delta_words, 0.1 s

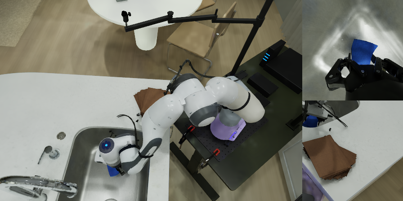R -181 1221 340, 2 100 1, 62 0 -78, 73. Camera 1039, 0 84 55, 100 -1 0

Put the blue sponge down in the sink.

R left 24 down 19 tipnear 1 tipleft 1 close 33
